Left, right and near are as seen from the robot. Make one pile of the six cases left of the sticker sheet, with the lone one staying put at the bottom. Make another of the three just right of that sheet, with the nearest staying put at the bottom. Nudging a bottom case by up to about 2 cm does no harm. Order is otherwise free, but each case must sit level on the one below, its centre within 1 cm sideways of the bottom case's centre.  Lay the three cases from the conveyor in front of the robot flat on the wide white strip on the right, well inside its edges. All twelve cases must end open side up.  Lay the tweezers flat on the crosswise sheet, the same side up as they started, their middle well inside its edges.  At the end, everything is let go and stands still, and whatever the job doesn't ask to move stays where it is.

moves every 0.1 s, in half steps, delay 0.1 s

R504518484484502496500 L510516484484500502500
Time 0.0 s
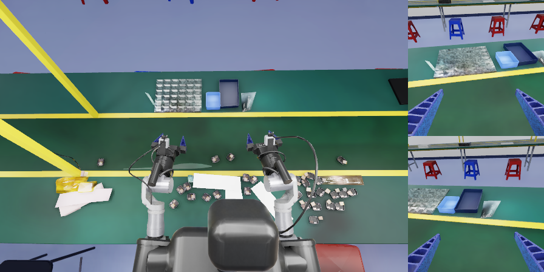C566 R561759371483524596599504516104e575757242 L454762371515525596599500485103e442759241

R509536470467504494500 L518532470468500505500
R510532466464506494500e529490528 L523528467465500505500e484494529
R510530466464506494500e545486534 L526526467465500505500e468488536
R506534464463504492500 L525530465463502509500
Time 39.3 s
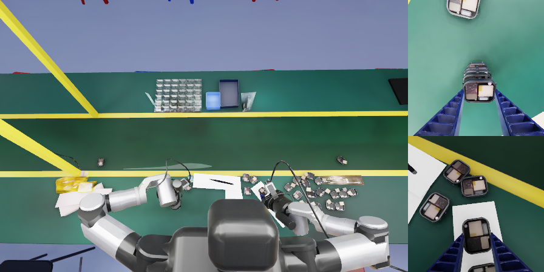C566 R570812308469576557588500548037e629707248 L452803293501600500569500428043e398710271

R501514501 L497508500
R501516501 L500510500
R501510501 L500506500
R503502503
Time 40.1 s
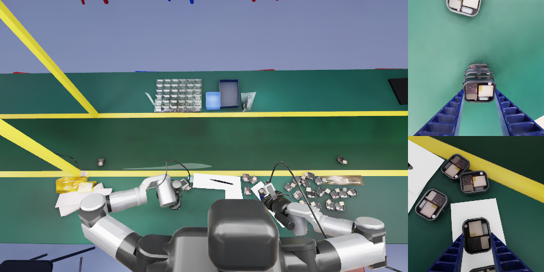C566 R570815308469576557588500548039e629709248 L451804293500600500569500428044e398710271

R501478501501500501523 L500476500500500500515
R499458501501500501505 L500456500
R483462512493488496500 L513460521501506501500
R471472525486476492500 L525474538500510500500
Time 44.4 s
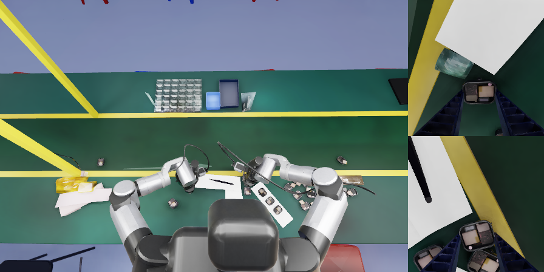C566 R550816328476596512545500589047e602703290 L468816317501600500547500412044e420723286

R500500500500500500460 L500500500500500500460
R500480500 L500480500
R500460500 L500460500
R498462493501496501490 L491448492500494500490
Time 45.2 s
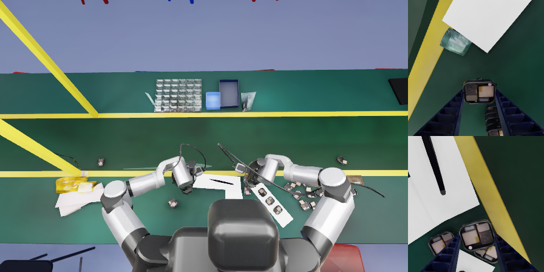C566 R550810324476596511542500591047e605699288 L465805312500600500554500416044e413717284

R499496466500492500490e517504485 L475460462500488500490
R501498465500492500490e518508484 L472472460500490500490
R499500466500492500490 L469482457500490500490
R496502466499492501490 L469494454500490500490
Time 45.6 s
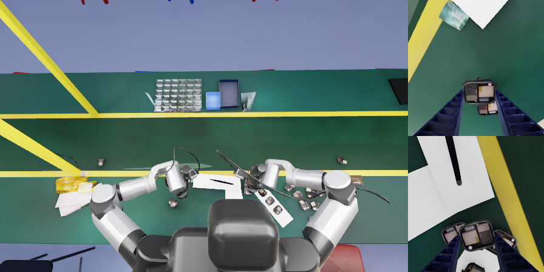C566 R550809317476596510536499593047e609699286 L458798303500600500562500421044e405712279

R499502469499494501490 L472500460500490500490
R501502476 L479502469500494500490
R500504483500496500490 L482504478500496500490e482502475
R498506484 L485508481500494500490e485504478
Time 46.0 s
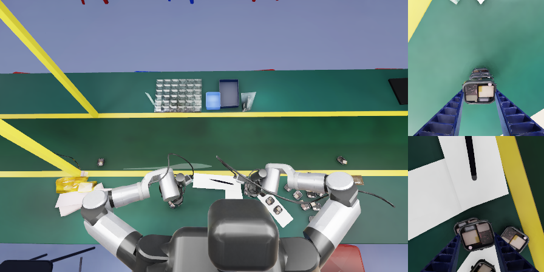C566 R550810313475596509533500594047e610699285 L454798297500600500566500424044e400710274

R500506483497496500490 L485508481
R500506486 L490506485500496500490
R500504492 L491506486
R500504494 L493504490
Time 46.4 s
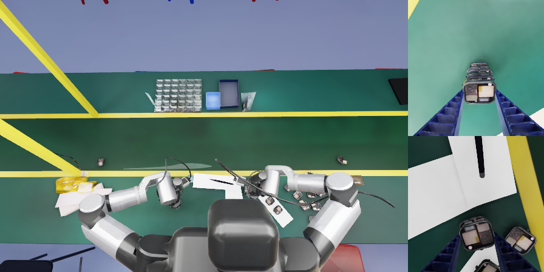C566 R550811311475596508531500595047e610699284 L452800294500600500568500427044e398711271

R500508494 L496508493
R498514496e503516494 L497512497
R500514497e501518496 L499512499
R499506499 L499506499
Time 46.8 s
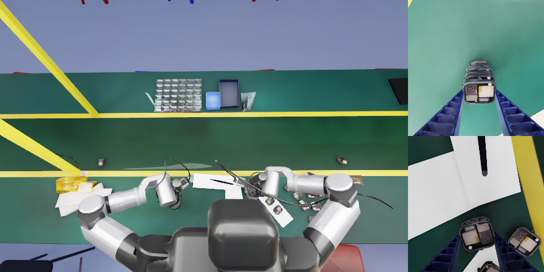C566 R550812310475596508531501595047e610701284 L451802293500600500568500427044e398711270

hold
hold
hold
R499500501500498500515 L500498500500498500523
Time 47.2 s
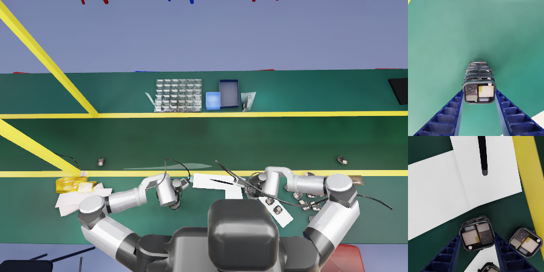C566 R550813310475596508531501595047e611702284 L451802293500600500568500427044e398711270

R500498500500498500515 L500498500500498500523
R500478500500500500513 L500476500500500500520
R500456500 L500456500
R506462517500514494500 L502460504
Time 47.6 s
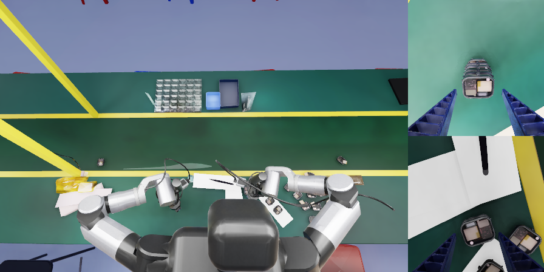C566 R551810309475597507531501595060e611700284 L451799293500600499569500427065e397710270

R516480529497528489500 L500472503
R519492538495532487500 L499478501
R521496542495534487500 L500478503
R522500540494534489500 L501476501
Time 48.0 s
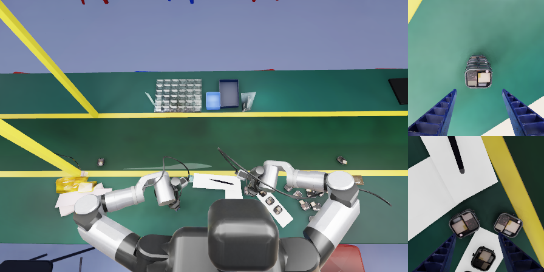C566 R554807315484598508550501587060e609698286 L451794293500600500568500427066e396707270

R522502540494534489500 L501476501
R516502526496520493500 L500486503
R512504522496516496500 L500488503
R515506522494520494500 L499486501
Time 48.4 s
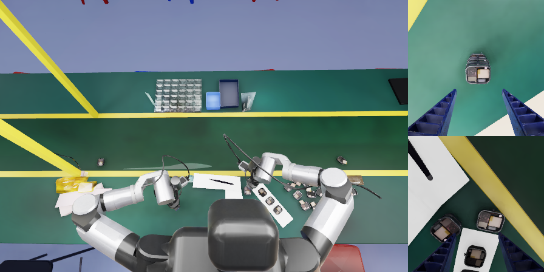C566 R558807321492599506566500575060e605699289 L451790293500600500568500427066e396705270

R512504525496520493500 L499484501
R509502517498512496500 L500490500
R504508510497508497500e493516502 L501492501
R502512504497510497500e490520502 L500492500
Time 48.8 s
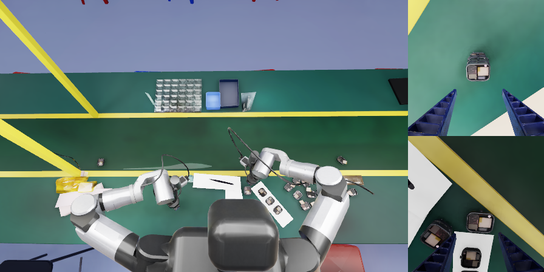C566 R560808325497600504575500566060e601701291 L451788293500600500568500427066e396703270

R500514503497512497500 L499490501
R503514503496512496500 L499490501
R503516503494512497500 L500490503
R503514503496510499500 L501492501
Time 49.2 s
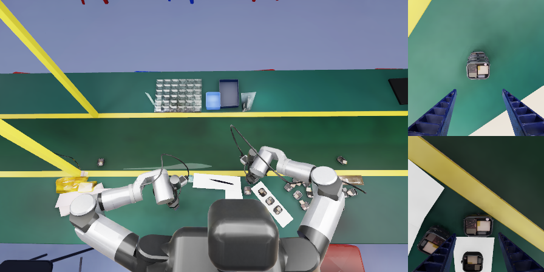C566 R560811325499600502580500560060e599704292 L451787293500600500568500427066e396703270

R501506501 L500496500
hold
hold
hold
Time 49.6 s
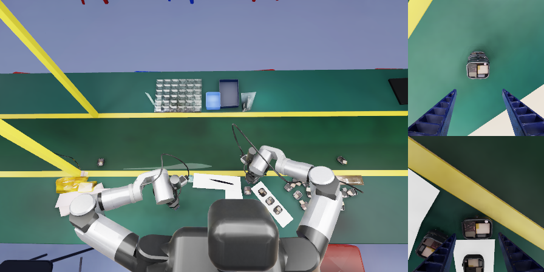C566 R560812325499600501582500557060e598705292 L451786293500600500568500427066e396702270

R500506500
R501512499
R501516499
R503518500
R503518500
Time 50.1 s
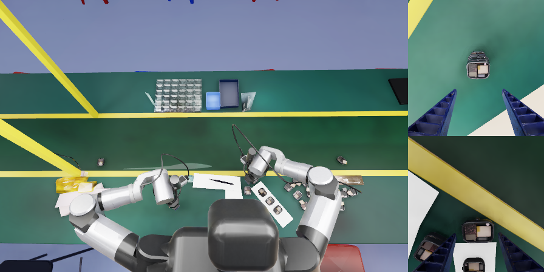C566 R560814325499600500582500557060e597706292 L451786293500600500569500427066e396702270

R504514498
R501506499
hold
hold
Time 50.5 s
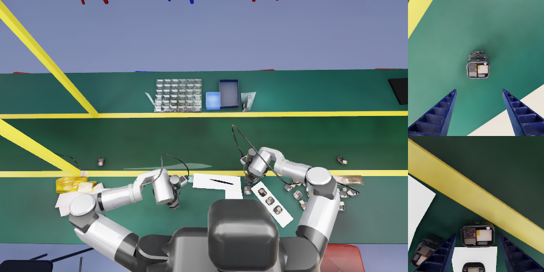C566 R560816325499600500582500557060e597708292 L451786293500600500569500427066e396702270

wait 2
R501502501500498500460
R501500501500498500460
R501500499500500500460
R501500499500500500460
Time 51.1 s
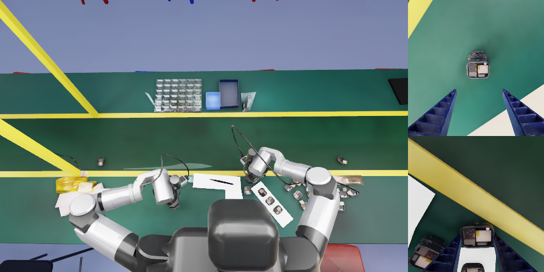C566 R561816325499600500581500558044e597708292 L451786293500600500569500427066e396702270

R500500500500500500460
R500500500500500500460
R500480500
R500460500
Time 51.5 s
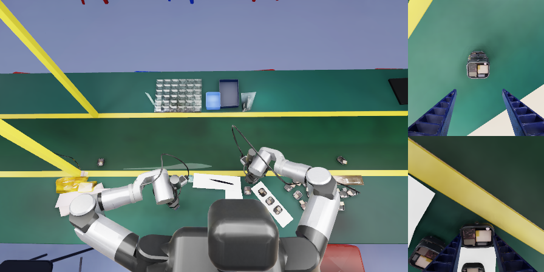C566 R561816325499600500582500558044e597707292 L451786293500600500569500427066e396702270

R493454496500514500490
R486460486500530500490
R481474476500534500490
R477484472501532501490
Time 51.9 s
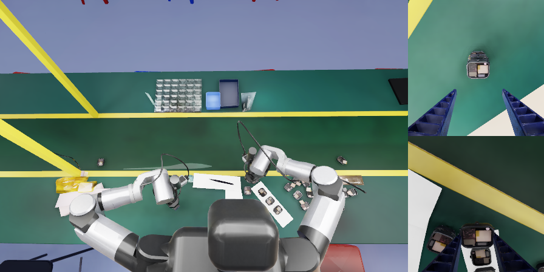C566 R559808322500600500591500542044e600703292 L451786293500600500569500427066e396702270

R475492468501532501490
R477496467500534500490
R476500464500532500490
R478502468500528500490e505516491
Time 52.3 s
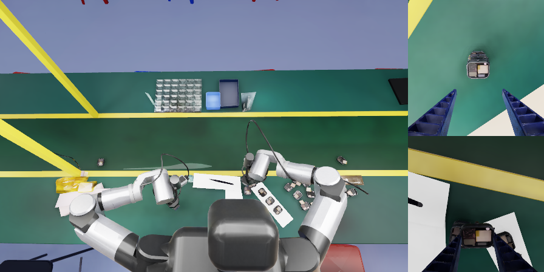C566 R555807316500600501598500520044e601703291 L451786293500600500569500427066e396702270

R485500478499518501490e504516493
R487504482499516501490
R488506486500518500490
R488506483500514500490
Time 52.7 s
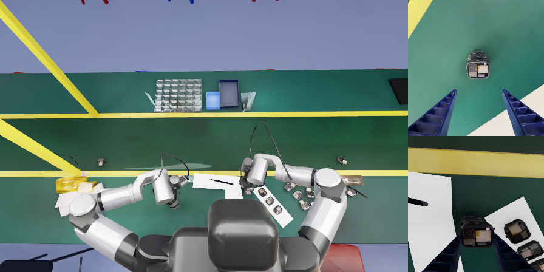C566 R552808312500600501600500504044e602705290 L451786293500600500569500427066e396702270

R490504485500512500490
R491504489499510501490
R497508494
R499512499
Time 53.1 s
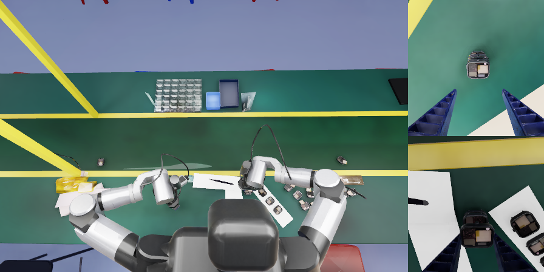C566 R551809310500600501600500496044e601706290 L451786293500600500569500427066e396702270

R499512501
R500508500
hold
hold
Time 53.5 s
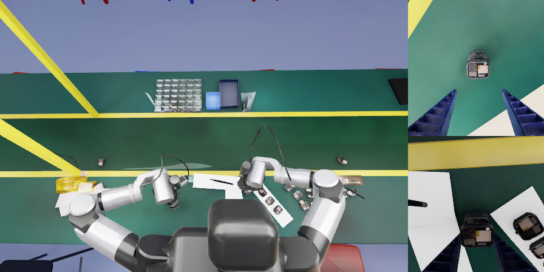C566 R550810310500600501600500496044e601707290 L451786293500600500569500427066e396702270

hold
R500500500500500500523
R500498500500500500523
R500478500500500500520
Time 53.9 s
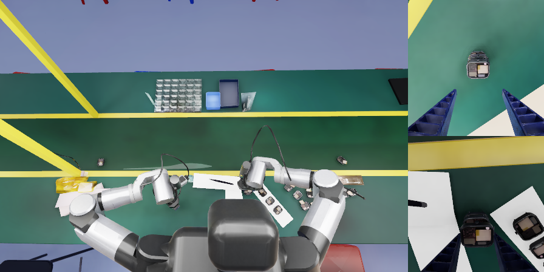C566 R550810310500600501600500496062e602706290 L451786293500600500569500427066e396702270

R500458500
R497424503
R496402502
R494434506
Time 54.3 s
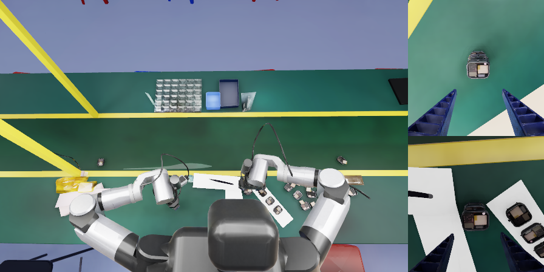C566 R551800309500600500600500496066e603702289 L451786293500600500569500427066e396702270

R496478504
hold
hold
hold
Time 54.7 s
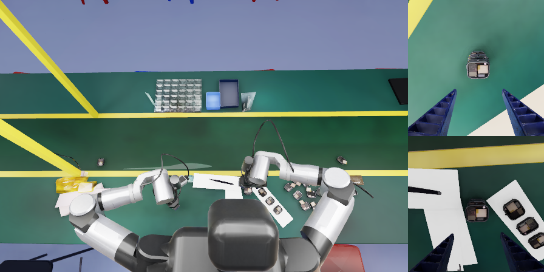C566 R550795310500600501600500496066e604698289 L451786293500600500569500427066e396702270

hold
hold
hold
hold
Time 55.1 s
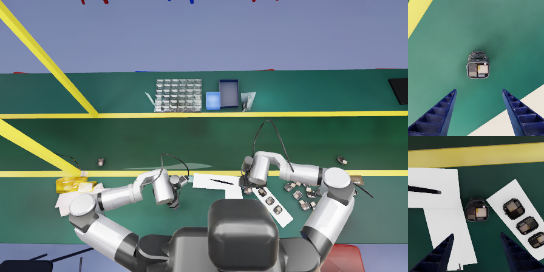C566 R550794309500600500600500496066e604698289 L451786293500600500569500427066e396702270

hold
hold
hold
hold
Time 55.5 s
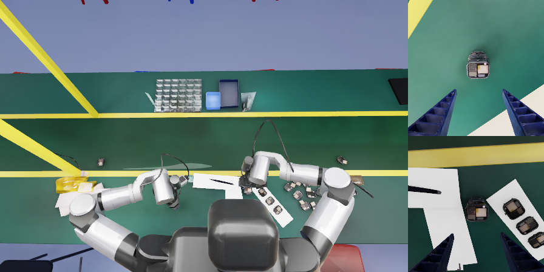C566 R550794310500600501600500496066e604698289 L451786293500600500569500427066e396702270

hold
hold
hold
hold
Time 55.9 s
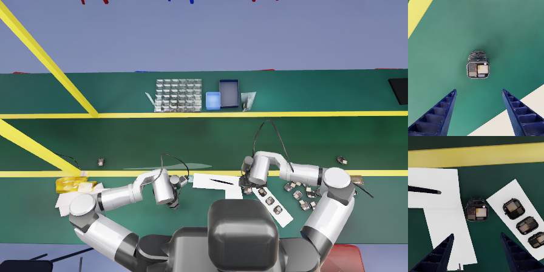C566 R550794310500600501600500496066e604698289 L451786293500600500569500427066e396702270

done
